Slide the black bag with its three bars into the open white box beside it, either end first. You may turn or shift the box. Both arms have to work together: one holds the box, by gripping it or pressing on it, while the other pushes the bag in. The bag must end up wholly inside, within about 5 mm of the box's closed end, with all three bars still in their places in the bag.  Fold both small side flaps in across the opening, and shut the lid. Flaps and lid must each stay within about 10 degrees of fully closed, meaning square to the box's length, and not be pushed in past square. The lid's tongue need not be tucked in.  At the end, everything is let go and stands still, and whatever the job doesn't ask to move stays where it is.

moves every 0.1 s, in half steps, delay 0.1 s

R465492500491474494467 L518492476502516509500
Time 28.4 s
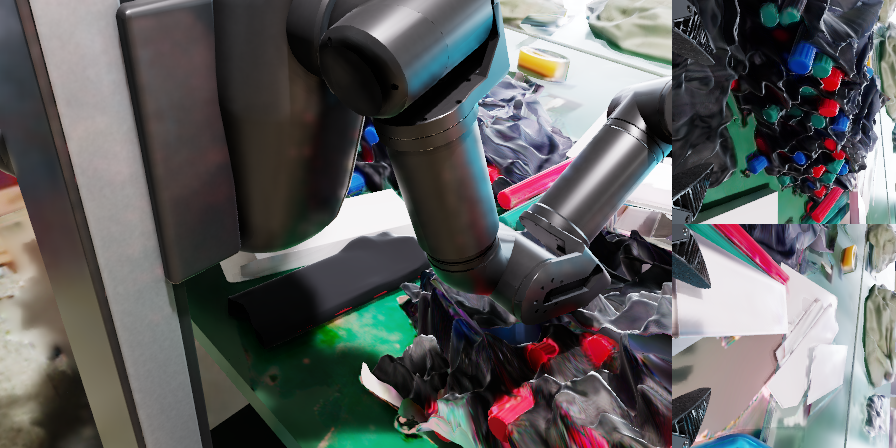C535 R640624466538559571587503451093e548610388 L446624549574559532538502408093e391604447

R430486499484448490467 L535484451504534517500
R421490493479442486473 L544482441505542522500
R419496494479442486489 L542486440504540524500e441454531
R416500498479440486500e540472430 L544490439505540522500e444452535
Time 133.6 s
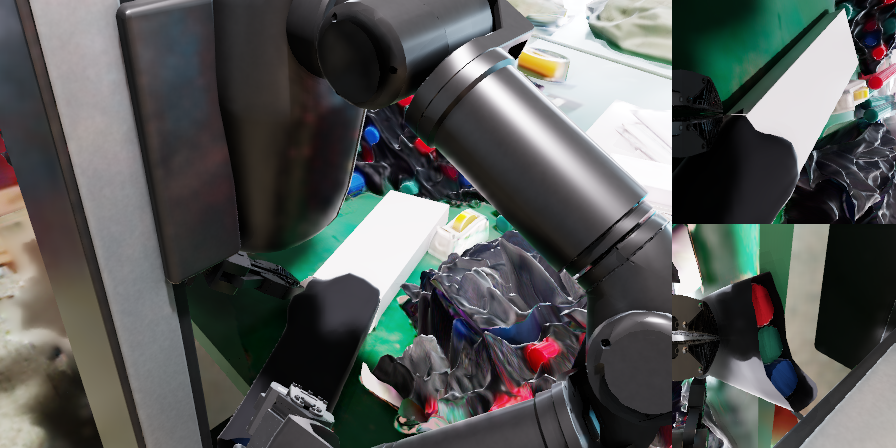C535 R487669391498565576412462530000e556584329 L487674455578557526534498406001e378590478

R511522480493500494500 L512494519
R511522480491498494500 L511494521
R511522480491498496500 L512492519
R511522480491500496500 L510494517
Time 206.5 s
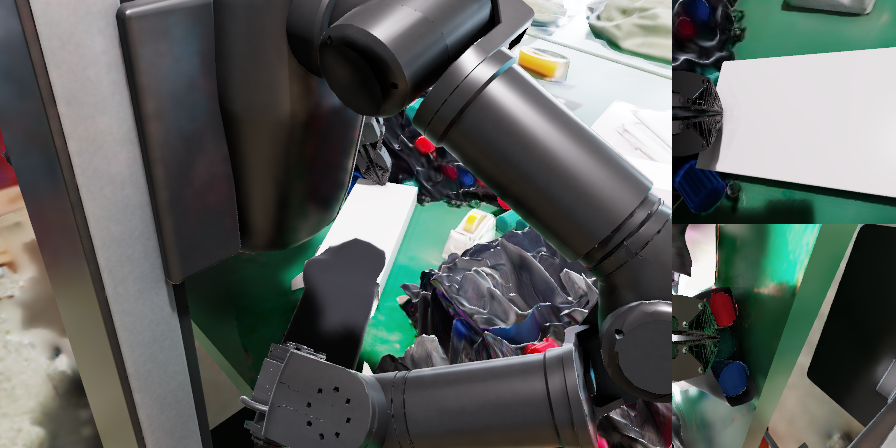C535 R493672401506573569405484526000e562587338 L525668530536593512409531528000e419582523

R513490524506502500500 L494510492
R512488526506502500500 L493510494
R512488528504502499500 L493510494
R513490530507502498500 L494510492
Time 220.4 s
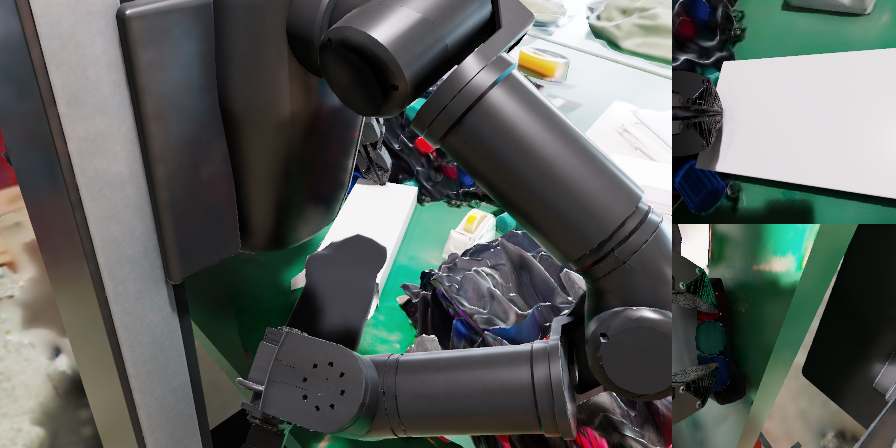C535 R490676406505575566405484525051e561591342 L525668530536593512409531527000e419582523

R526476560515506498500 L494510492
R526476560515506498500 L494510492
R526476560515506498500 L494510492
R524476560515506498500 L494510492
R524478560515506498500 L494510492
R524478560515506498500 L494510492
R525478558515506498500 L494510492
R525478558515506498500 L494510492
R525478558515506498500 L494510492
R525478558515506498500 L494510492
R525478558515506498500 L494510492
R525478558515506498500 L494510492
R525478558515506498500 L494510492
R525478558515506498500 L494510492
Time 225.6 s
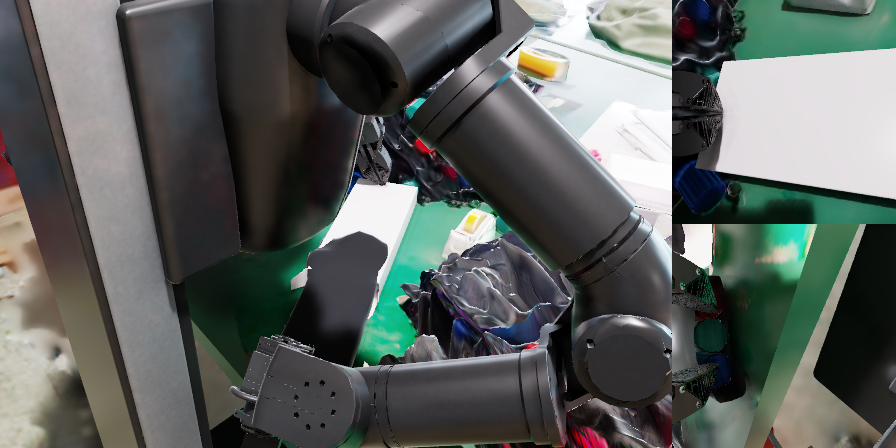C535 R490675408508571570405485527050e559594342 L525668530536593512409532527000e419582523

R497484530 L494510492
R498484532506500501500 L494510492
R500484533508500502500 L494510492
R500482535508502502500 L494510492
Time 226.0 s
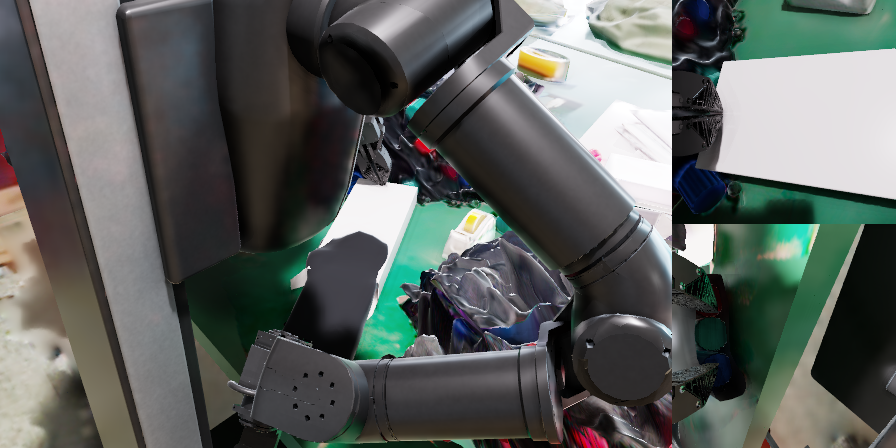C535 R489675409508572569405485526050e559594343 L525668530536593512409532527000e419582523

R501482535508502502500 L494510492
R503482538508502502500 L494510492
R505482538510502500500 L494510492
R507482539510502500500 L494510492
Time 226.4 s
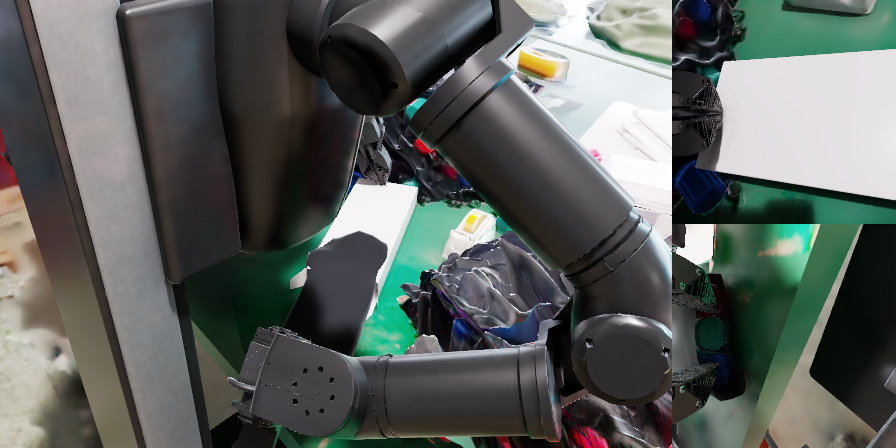C535 R489675409507573568405485526050e559594343 L525668530536593512409532527000e419582523

R506482541510502500500 L494510492
R508482541510502500500 L494510492
R508482543510502500500 L494510492
R510482544510502500500 L494510492
R509480546510502500500 L494510492
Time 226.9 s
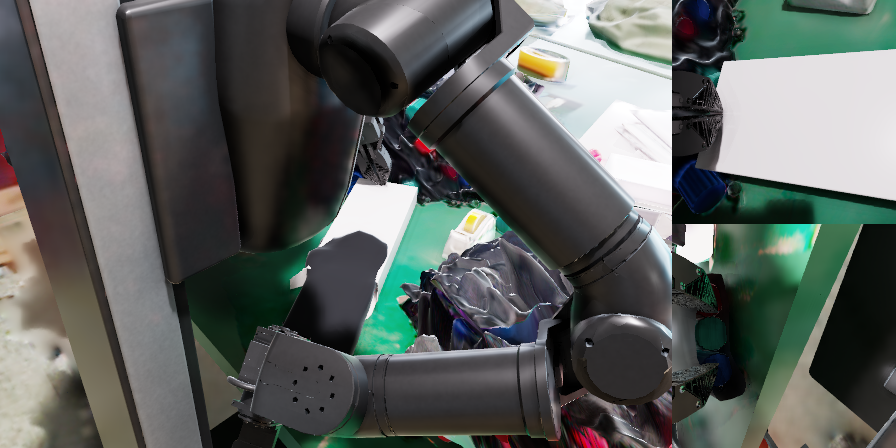C535 R488675409507573568405485526050e559594344 L525668530536593512409532527000e419582523

R511480546510502500500 L494510492
R511480548510504500500 L494510492
R513480549512504501500 L494510492
R512480550512502501500 L494510492
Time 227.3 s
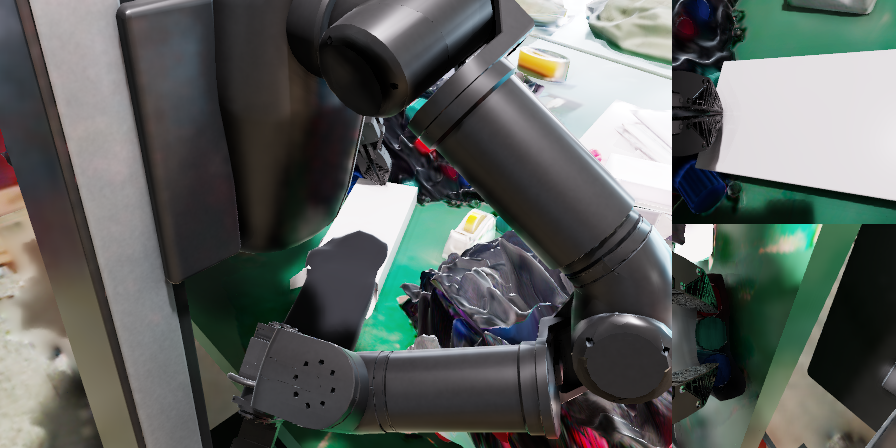C535 R488675410507574567405485526050e559594344 L525668530536593512409532527000e419582523

R514480553513502499500 L494510492
R514480551513504499500 L494510492
R514480551513504499500 L494510492
R515480549513504499500 L494510492
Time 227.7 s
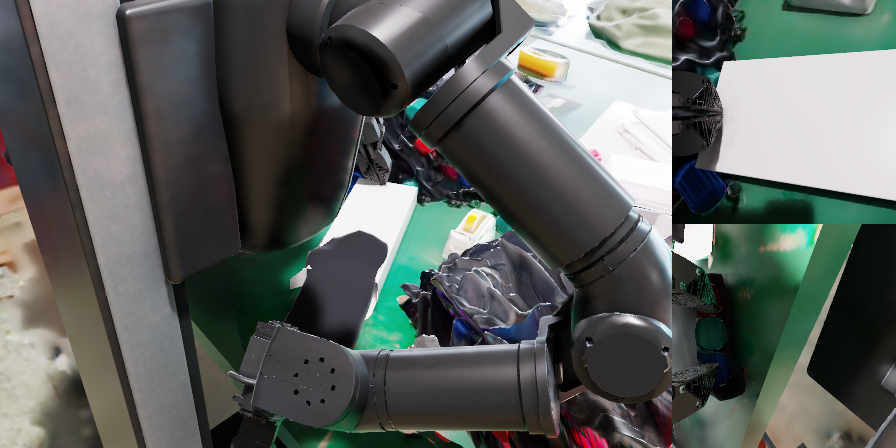C535 R488675410507574567405485526050e559594344 L525668530536593512409532527000e419582523

R515480549513504499500 L494510492
R516480549513504499500 L494510492
R516480549513504499500 L494510492
R515480549513504499500 L494510492
R515480549513504499500 L494510492
R515480547513502499500 L494510492
R515480547513502499500 L494510492
R517480548513504499500 L494510492
R515480547513504499500 L494510492
R515480547513504499500 L494510492
R515480547513504499500 L494510492
R515480547513504499500 L494510492
R515480547513504499500 L494510492
R515480547513504499500 L494510492
R500500500500500500500 L494510492
L494510492
R499498496 L494510492
R499498496 L494510492
L494510492
L494510492
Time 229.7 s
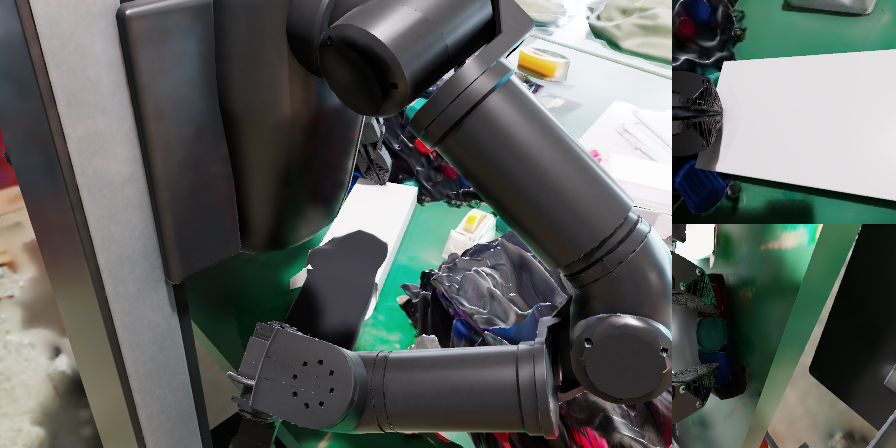C535 R488675410507573568405484526050e559594344 L525668530536593512409532527000e419582523

L494510492
R499500489504502499500 L494510492
R499502481508502500500 L494510492
R495504478508500500500 L494510492
R497500479502500500460 L494510492
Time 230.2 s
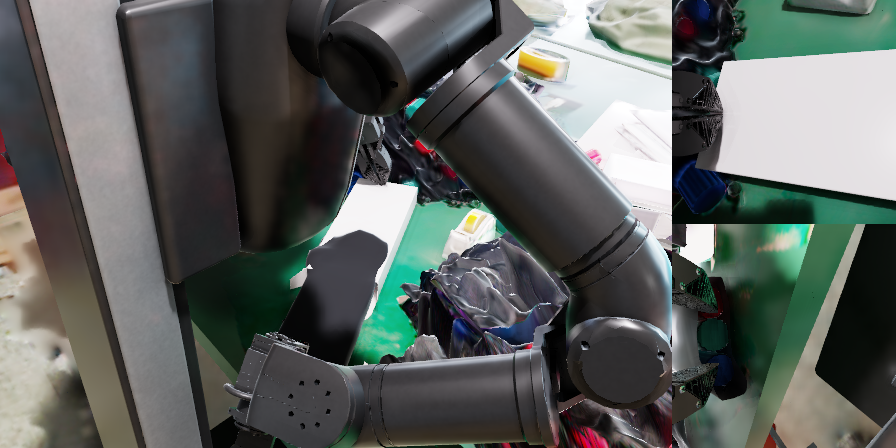C535 R488675408508569572405483526050e558594342 L525668530536593512409532527000e419582523

R499494479498500500460 L494510492
R499494487500500500460 L494510492
R498500493500500502478 L494510492
R499502498498500500491 L494510492
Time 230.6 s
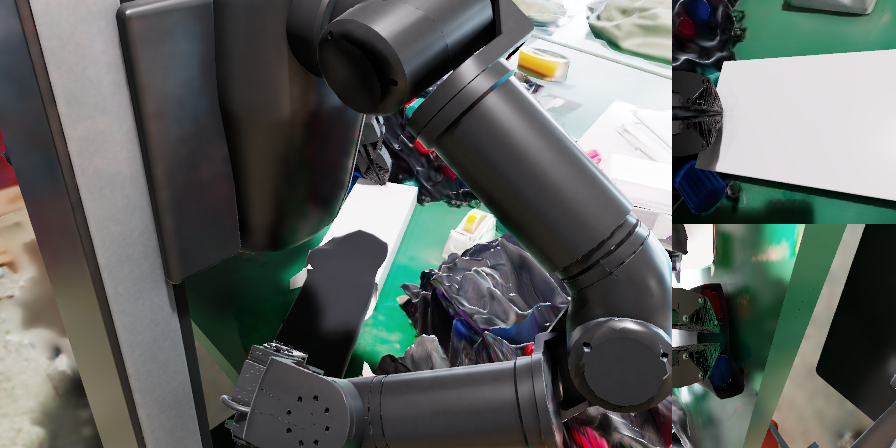C535 R488674406508569572405483527000e558594341 L525668530536593512409532527000e419582523

L494510492
R501500504 L494510492
R501498511 L494510492
R503498513 L494510492
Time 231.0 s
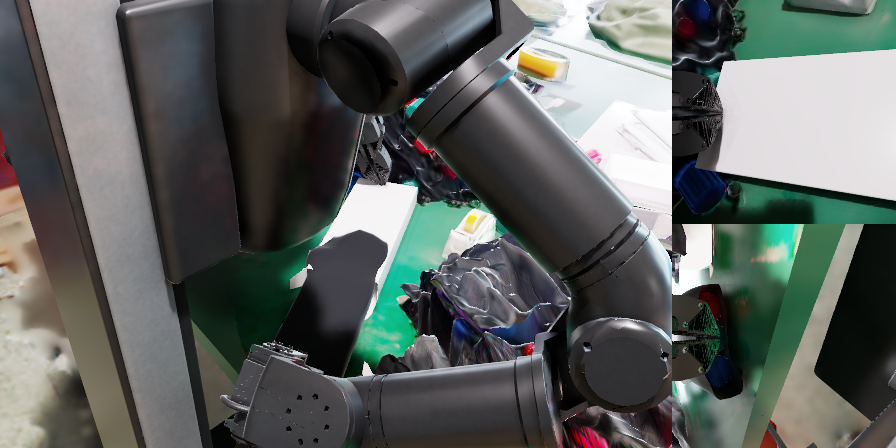C535 R488674406508570571405484527000e558594341 L525668530536593512409532527000e419582523

R502500509 L494510492
R501500504 L494510492
L494510492
L494510492
L494510492
L494510492
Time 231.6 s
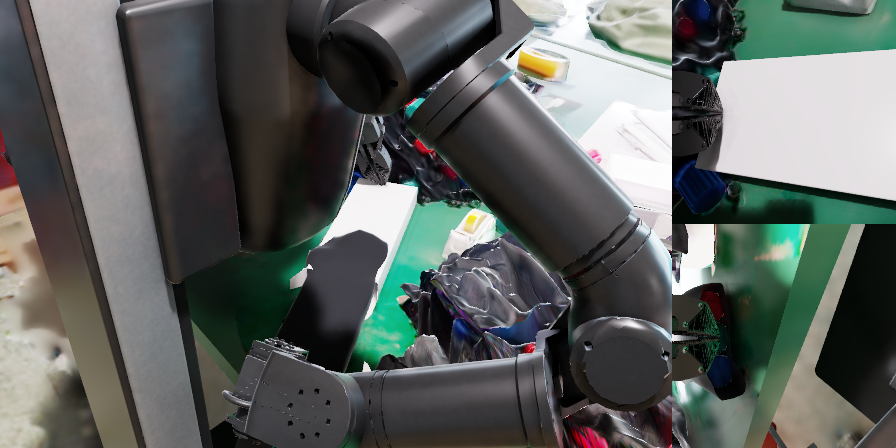C535 R488674407508570571405484527000e558594342 L525668530536593512409532527000e419582523

L494510492
L494510492
L494510492
L494510492
L494510492
L494510492
L494510492
R503500505 L494510492
R504498509 L494510492
R505496514 L494510492
R503496511 L494510492
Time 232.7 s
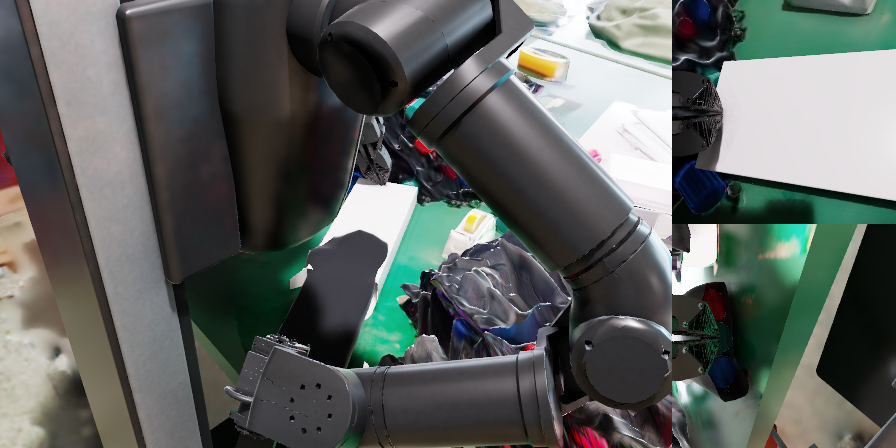C535 R489673409508570571405484527000e558594342 L525668530536593512409532527000e419582523

R503492511 L494510492
R503490511 L494510492
R505486514 L494510492
R506484516 L494510492
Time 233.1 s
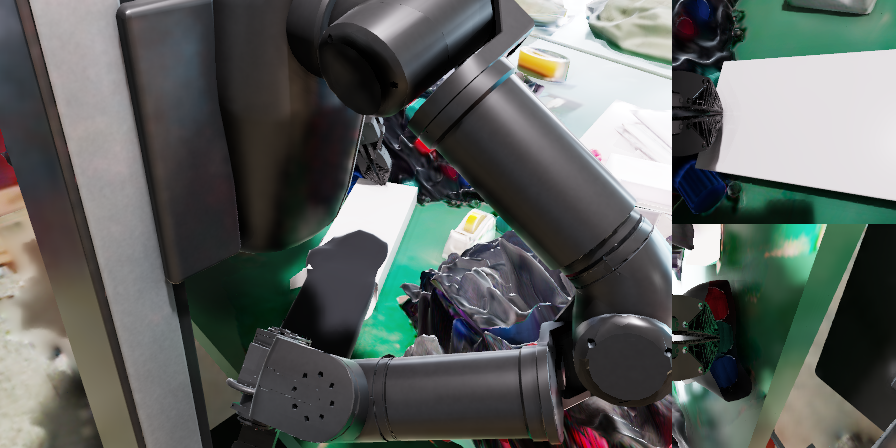C535 R489673409508571570405485526000e559593342 L525668530536593512409532527000e419582523

R506482518 L494510492
R507480520 L494510492
R506480524506502501500 L494510492
R508480527506502501500 L494510492
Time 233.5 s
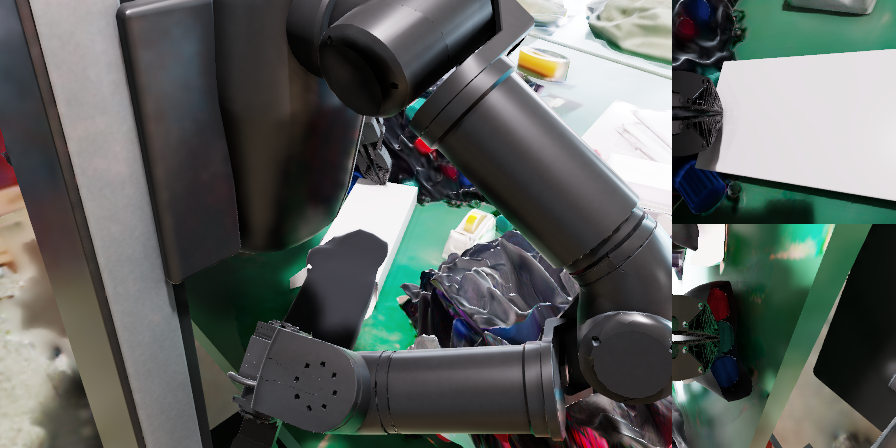C535 R489672409507572569405485526000e560592342 L525668530536593512409532527000e419582523

R509482529508502502500 L494510492
R509482531508502502500 L494510492
R510482533508502500500 L494510492
R512480536508504500500 L494510492
